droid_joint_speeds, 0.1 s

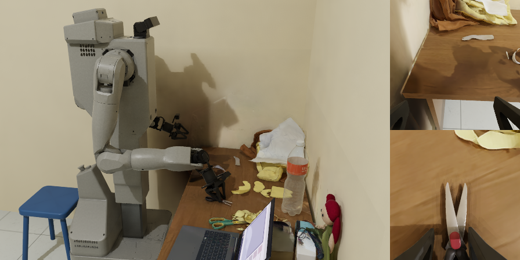R joints 9 -4 0 103 -43 -46 -49, 512 -297 14, 51 -28 -81, -50 -87 -1, 35. L joints -57 4 2 -131 6 4 0, 276 241 115, 93 -1 -36, -1 -100 2, 89. Camera 547 -1752 881, -10 93 -34, 99 11 0

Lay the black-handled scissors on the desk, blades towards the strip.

[0.00, 0.00, 0.00, 0.00, 0.00, 0.02, 0.04, 1.00, 0.00, 0.00, 0.00, 0.00, 0.00, 0.00, 0.00, 0.01]
